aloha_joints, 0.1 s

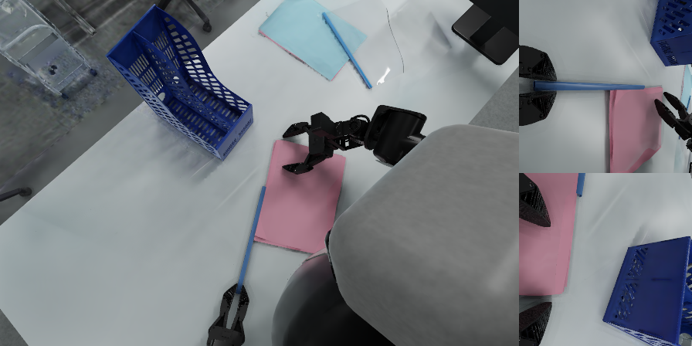R joints -2 -40 35 -108 -14 28 31, 367 -55 4, 31 70 -64, 90 -44 -5, 92. L joints 66 67 -28 -107 12 -34 25, 59 219 18, 64 -51 -57, -62 -78 0, 12. Camera 158 112 860, 20 -9 -98, -41 -91 0
[1.146, 1.162, -0.492, -1.869, 0.204, -0.601, 0.442, 0.13, -0.040, -0.693, 0.603, -1.884, -0.253, 0.483, 0.533, 1.00]

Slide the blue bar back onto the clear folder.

[1.141, 1.159, -0.494, -1.881, 0.207, -0.583, 0.440, 0.00, -0.040, -0.693, 0.603, -1.884, -0.253, 0.483, 0.533, 1.00]
